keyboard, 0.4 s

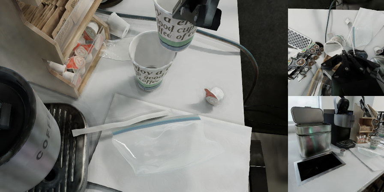R 54 301 281, -26 94 22, -7 21 -98, 2. Camera 550, 1 89 45, 100 -1 0

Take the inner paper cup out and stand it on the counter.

> d40 f22 w16
